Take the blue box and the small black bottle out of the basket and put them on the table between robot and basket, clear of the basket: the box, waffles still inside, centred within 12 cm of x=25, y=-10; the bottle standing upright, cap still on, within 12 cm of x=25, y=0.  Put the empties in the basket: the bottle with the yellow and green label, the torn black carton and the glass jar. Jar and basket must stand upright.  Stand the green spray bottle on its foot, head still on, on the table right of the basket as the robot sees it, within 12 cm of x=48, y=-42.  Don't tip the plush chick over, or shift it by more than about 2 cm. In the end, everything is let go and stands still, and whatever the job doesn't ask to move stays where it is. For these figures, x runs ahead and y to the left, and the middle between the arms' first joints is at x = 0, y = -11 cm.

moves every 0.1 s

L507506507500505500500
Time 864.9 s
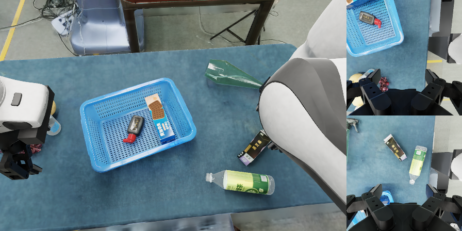C562 R554614304498600500510500400085e567530186 L432613291498600500507500400085e442530174

L515512513500510499500
L524519522500516499500
L530525527500519498500
L528525526499518498500
L529526528499518497500
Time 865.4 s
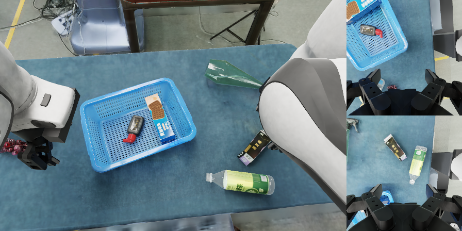C562 R554614304498600500510500400085e567530186 L439619298498600501489501401085e439527181

L530525530499519497500
L528522528499518497500
L529523529499519498495
L531525530499520498495
L528523528499518497500
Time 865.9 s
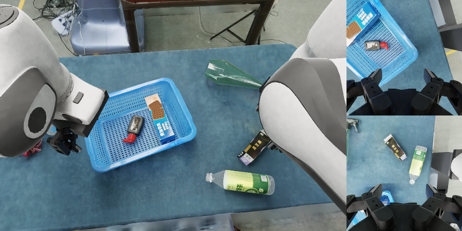C562 R554614304498600500510500400085e567530186 L449627307500600501467501406080e438523195

L530525529499519497500
L531526531499520497500
L528523529499518497500
L530525530499518497500
L531526531499519497500
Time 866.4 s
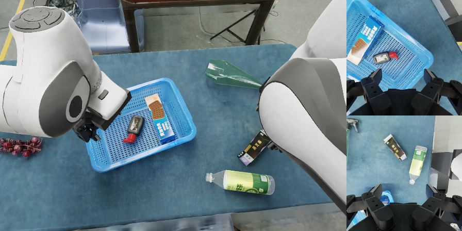C562 R554614304498600500510500400085e567530186 L458634316503600500448502415080e439521208

L529524528500518498500
L530525529499519498500
L532527531499520497500
L529524529499518497500
L530526531500518497496
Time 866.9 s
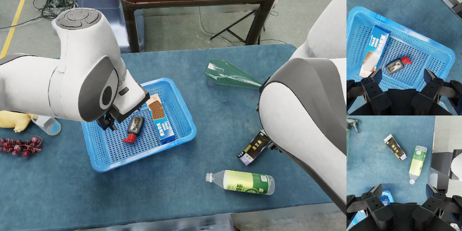C562 R554614304498600500510500400085e567530186 L469642326504600499428503430079e443523224

L532527532500519497500
L529525529500518497500
L531526529499518497500
L529526529499518497500
L528524528500517497500
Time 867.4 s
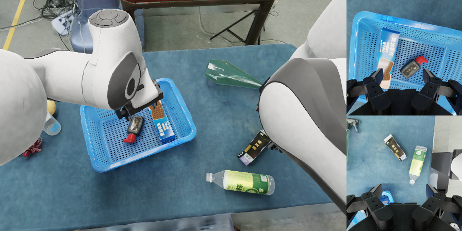C562 R554614304498600500510500400085e567530186 L479650335506600498415504448076e447527237

L522520522500513497500
L519517519500511497500
L517514516500509497500
L515512515500508498500
L514511513500507498500
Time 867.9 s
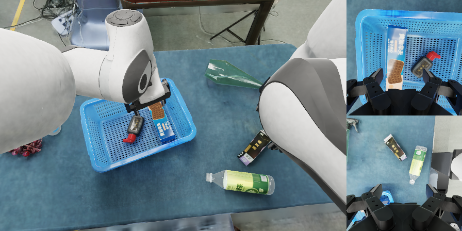C562 R554614304498600500510500400085e567530186 L484655340507600497409505459076e449530245

L513511512500507498500
L511510510500506498500
L510510510500506498500
L510510509500506498500
L509509508500505498500
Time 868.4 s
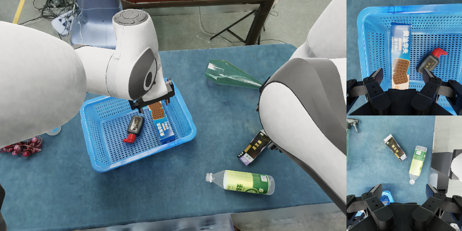C562 R554614304498600500510500400085e567530186 L487657343508600497407506465076e450532249

L508507507500504499500
L506506505
L504505504
L503504503
L503504502
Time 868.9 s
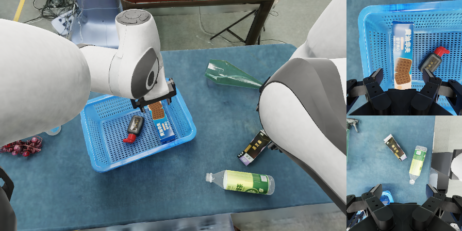C562 R554614304498600500510500400085e567530186 L488657344508600497406506466076e451533250

L503504502
L502504502
L502503502
L501502502
hold
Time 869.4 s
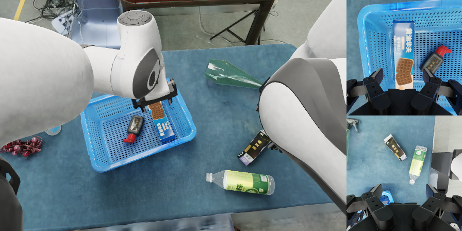C562 R554614304498600500510500400085e567530186 L489659344508600496406506468076e451534251

hold
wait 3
L500511500502499500500
L500523500504499501500
L501537497506499502500
L502547493507499503500
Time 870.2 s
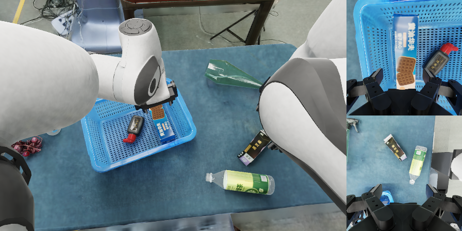C562 R554614304498600500510500400085e567530186 L490664346509600501406509468076e452536254

L502549494505500503500
L503546495503499503500
L501534498502499503500
L500524500501498503500
L499516500501498503500
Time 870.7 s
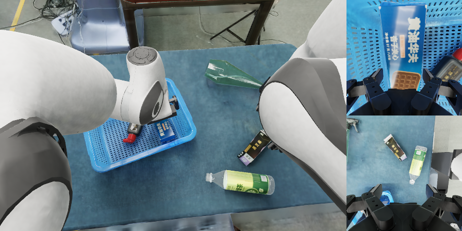C562 R554614304498600500510500400085e567530186 L491679344508600503405509469076e454541260

L499512501501498503500
L499508501501498503460
L499505502501498503460
L499503502501498503460
L499501502501499503460
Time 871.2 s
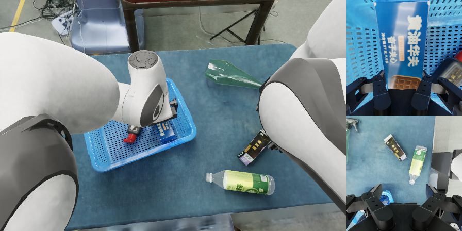C562 R554614304498600500510500400085e567530186 L491682344508600503405509469054e455542262

L499501502501499503460
L499501501501499502460
L499501501501499502460
L499501501501499501460
hold
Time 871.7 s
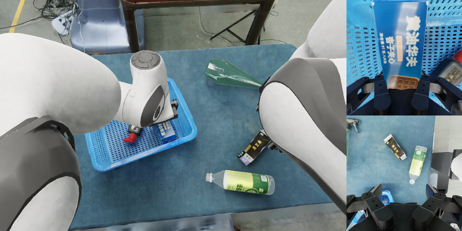C562 R554614304498600500510500400085e567530186 L491682344506600504406507468048e455542261

hold
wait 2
L498488494
L496475487
L496459487
L497445487500499500490
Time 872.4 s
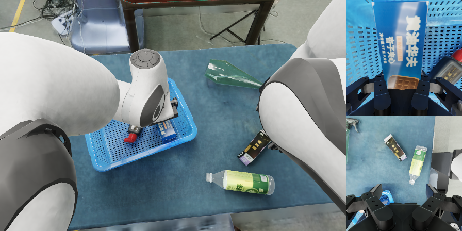C562 R554614304498600500510500400085e567530186 L491680344506600505406508468048e455541260

L495432486499495501490
L492425484498490502490
L498422477498486503490
L504421470498483503490
L505443470498487503490
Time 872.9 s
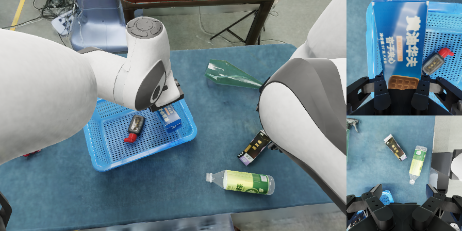C562 R554614304498600500510500400085e567530186 L491656345504600508410507456048e452532247

L502464473498493502490
L496484478497497502490
L492495481496498501490
L492498484496499501490
L494496486497500501490
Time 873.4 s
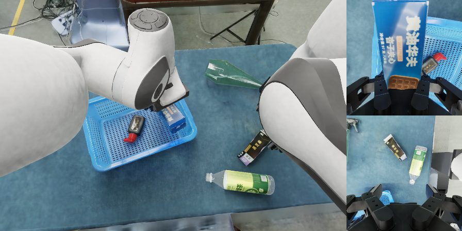C562 R554614304498600500510500400085e567530186 L492649340502600508413506450048e451529241

L497494488
L499493491
L500494494
L501496497
L502499499
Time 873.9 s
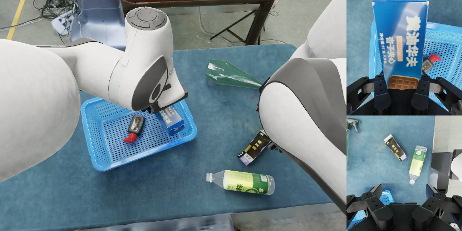C562 R554614304498600500510500400085e567530186 L491647338501600507413504450048e450527238

L502502500
L502503501
L502502501
L501502502
L501502502
L501502502
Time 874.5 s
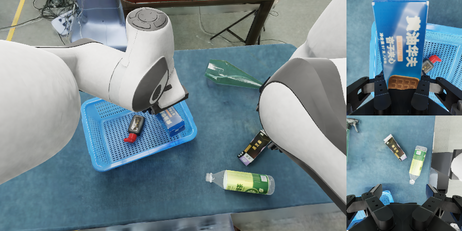C562 R554614304498600500510500400085e567530186 L492647337501600506413504451048e450527238

L501502502
L501502503
L501501503
L501501503
L501500503
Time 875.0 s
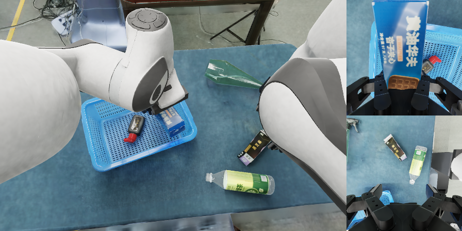C562 R554614304498600500510500400085e567530186 L492647337502600506413504450048e450527238

L501500503
L501499503
L501499503
L501500502
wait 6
L496491489500498501490
L493483477500495501490
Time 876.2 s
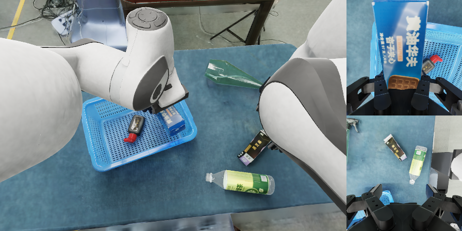C562 R554614304498600500510500400085e567530186 L492647338502600506413505451048e450527237

L487469459501492502490
L481458442501489503490
L477450429501487504490
L479460441501490503490
L477460439501489504490
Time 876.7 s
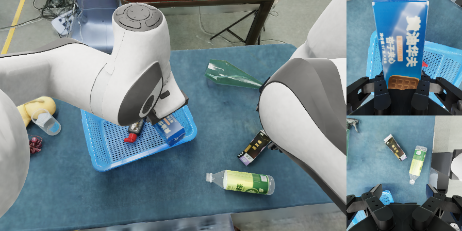C562 R554614304498600500510500400085e567530186 L489634324500600508418505443048e445523220

L476462436501488504490
L476459429501486505490
L479465429502486504490
L483473431502487504490
L485482433502488503490
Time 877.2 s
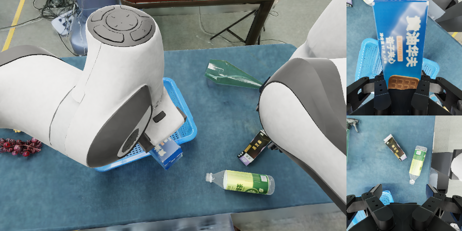C562 R554614304498600500510500400085e567530186 L484622304495600508425502433048e438523197

L488491449501490503490
L492500451501490502490
L496508450501490502490
L499513446501489502490
L498511455501491502490
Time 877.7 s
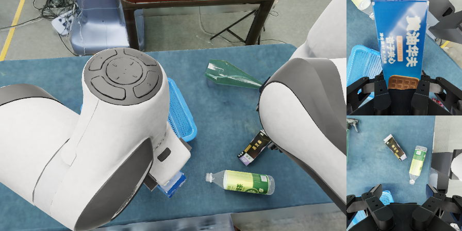C562 R554614304498600500510500400085e567530186 L484623289492599509432501427048e434526183

L500516458501490503490
L502522461502489503490
L506529460501488503490
L504523469502491502490
L507528480503491501490
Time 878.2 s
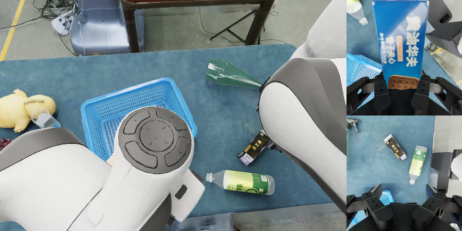C562 R554614304498600500510500400085e567530186 L487631277488599508438499421048e434528178

L509533490503490501490
L513540494503489501490
L510534495501491501490
L512536501500491502490
L513538506501491502490
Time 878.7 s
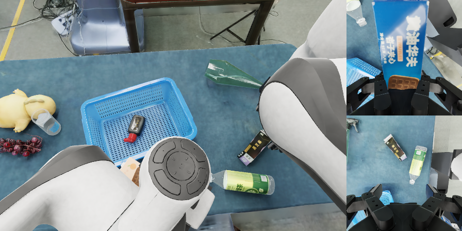C562 R554614304498600500510500400085e567530186 L492643276487599509445500417048e439525185

L516542511501490502490
L513535510501492503490
L515536511500492503490
L518537513501491503490
L518536513501492503490
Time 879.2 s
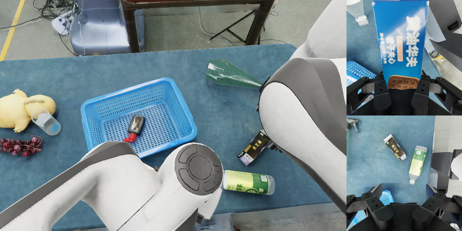C562 R554614304498600500510500400085e567530186 L497656279484598509452500412048e448523201

L520540512501491503490
L521543511501491502490
L517534509500492501490
L515537507500492501490
L512537507500492502490
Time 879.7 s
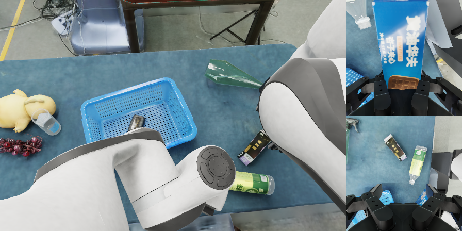C562 R554614304498600500510500400085e567530186 L503668281482598508458500409048e454524221

L510534507501493502490
L506533504501494501490
L502529504501495501490
L498525503501495501490
L497521502501496501490
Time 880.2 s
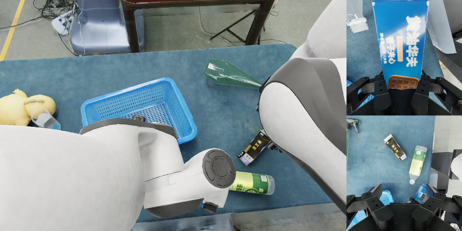C562 R554614304498600500510500400085e567530186 L505679282480598506463499407048e455528238

L497515502502497501490
L497512501502498501490
L497511501503498501490
L497511501503498502490
L497511501503498502490
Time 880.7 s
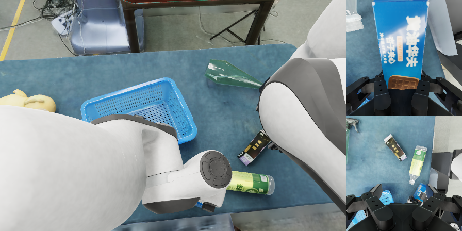C562 R554614304498600500510500400085e567530186 L504683282480598506465498406048e456530243

L497512501503499501490
L497510501503499501490
L497507501
L497504501
L497502502502499501490
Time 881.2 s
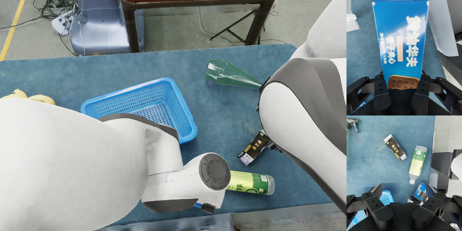C562 R554614304498600500510500400085e567530186 L504686282480598506465498406048e457532245

L497502502503499501490
L497502502503499501490
L497502501
hold
hold
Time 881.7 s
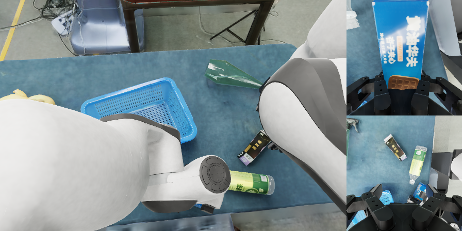C562 R554614304498600500510500400085e567530186 L504686283479597508466500406048e457532245

hold
hold
hold
hold
hold
L500500499499500500537
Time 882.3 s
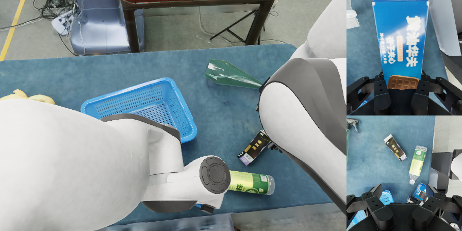C562 R554614304498600500510500400085e567530186 L504686283479597508466501406048e457532245

L500500499499500500537
L500500499499500500537
L500500499499500500530
L500500499499500500521
L500500499499500500512
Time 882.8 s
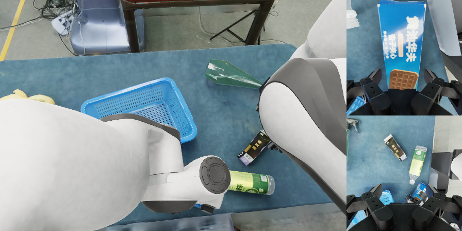C562 R554614304498600500510500400085e567530186 L504686283479597508466501406083e457532245

hold
hold
hold
hold
hold
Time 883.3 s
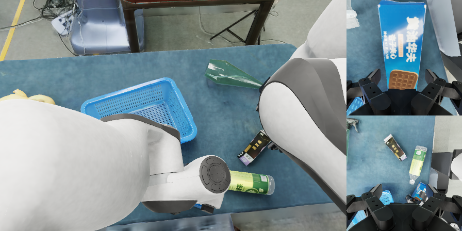C562 R554614304498600500510500400085e567530186 L504686283479598508466500406085e457532245

hold
hold
hold
L497488498
L495477496
